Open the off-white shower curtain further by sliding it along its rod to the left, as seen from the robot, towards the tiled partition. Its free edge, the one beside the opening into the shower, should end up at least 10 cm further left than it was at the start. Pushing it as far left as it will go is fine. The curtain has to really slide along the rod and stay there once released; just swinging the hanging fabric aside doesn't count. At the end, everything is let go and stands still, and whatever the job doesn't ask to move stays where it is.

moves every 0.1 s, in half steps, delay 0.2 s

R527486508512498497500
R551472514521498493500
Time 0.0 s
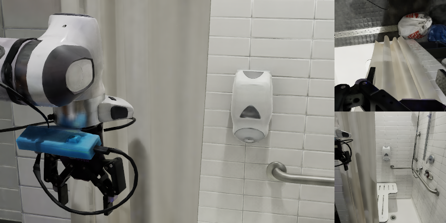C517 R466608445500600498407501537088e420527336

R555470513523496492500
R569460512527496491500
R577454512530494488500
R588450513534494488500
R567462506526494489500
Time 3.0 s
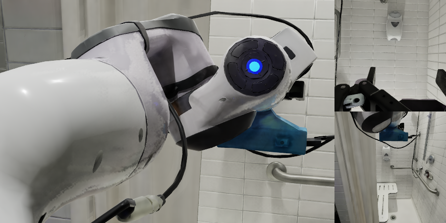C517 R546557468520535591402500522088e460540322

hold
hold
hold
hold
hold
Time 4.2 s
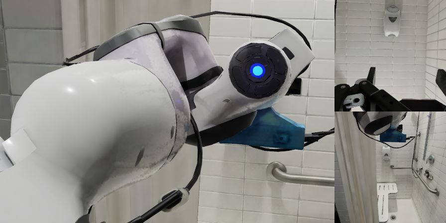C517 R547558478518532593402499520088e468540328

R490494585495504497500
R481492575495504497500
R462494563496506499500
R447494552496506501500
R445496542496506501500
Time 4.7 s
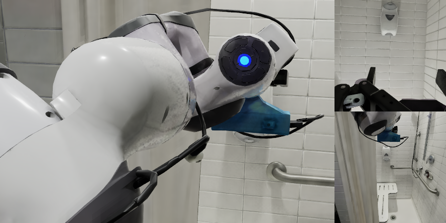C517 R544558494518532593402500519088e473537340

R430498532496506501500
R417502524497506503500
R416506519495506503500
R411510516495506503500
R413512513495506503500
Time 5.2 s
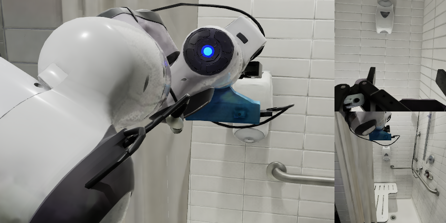C517 R532556502518532593402501519088e470533345

R418514512495506503500
R442516506495504503500
R451516504495504503500
R459516502495504503500
R459514502497506503500
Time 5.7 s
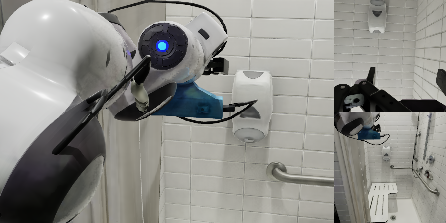C517 R517555506519532593402501519088e463530346

R462514503497506503500
R468516504497504503500
R472516503495504505500
R476516502495504505500
R477516499497504505500
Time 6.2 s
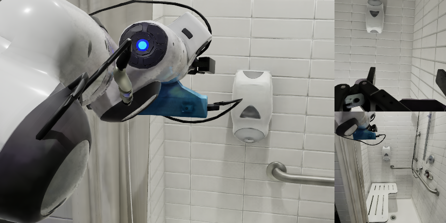C517 R511555507519532593402502519088e460528347

R476516502497504503500
R480516501497504503500
R485516499497504503500
R491516498497504505500
R493516498497504505500
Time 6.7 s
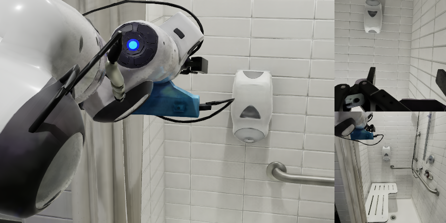C517 R508555508519532593402502519088e459528347

R495514497497504505500
R495514497497504503500
R496512499
R496510501
R498506500
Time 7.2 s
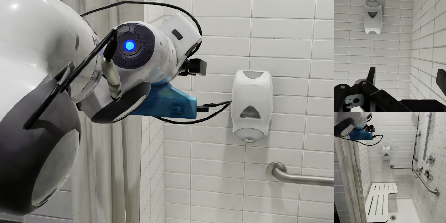C517 R507556507519533592402500520088e458527347

hold
hold
hold
hold
R502496500
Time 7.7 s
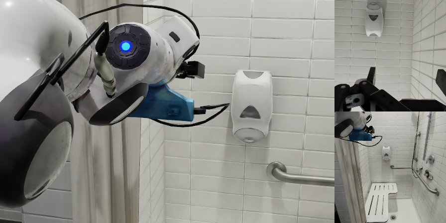C517 R507557507520534592402500522088e456527348

hold
hold
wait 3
R520470464
R538442429
R533420393
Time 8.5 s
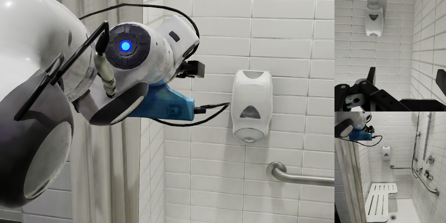C517 R507557507521534592402501522088e455527347

R518410372
R494410359499494504500
R475418356497494505500
R468452397497494505500
R471482439497494503500
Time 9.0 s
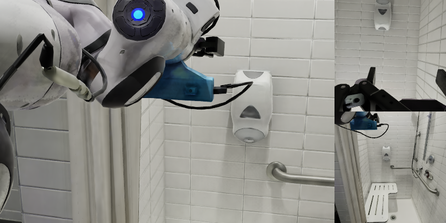C517 R514541489523533592403501524088e447529333

R474510478497494503500
R480522501495496503500
R485522506495496503500
R489516505495496503500
R493510504
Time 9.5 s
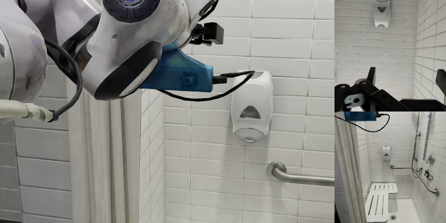C517 R512535478522532592403501523088e441533322

R497506503
hold
hold
hold
R502496501
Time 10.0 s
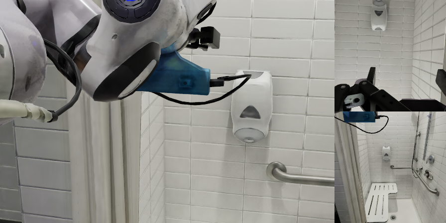C517 R510537478520535592402500521088e440533323

R504496501
R504496501
R504496501
R504496501
R502498500
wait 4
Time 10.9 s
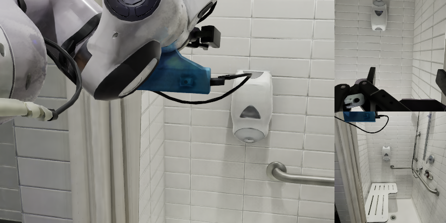C517 R511537478520535592402500521088e440533323

hold
hold
hold
hold
hold
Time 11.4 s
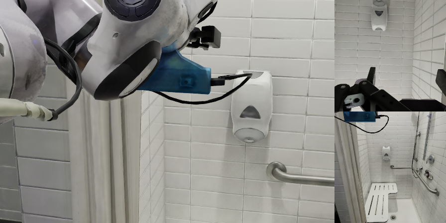C517 R511537478520535592402500521088e440533323

hold
hold
hold
hold
hold
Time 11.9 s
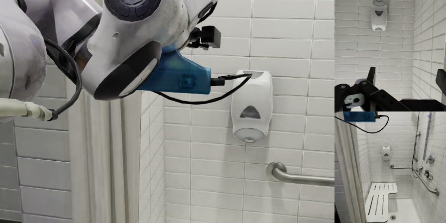C517 R511537478520535592402500521088e440533323

done
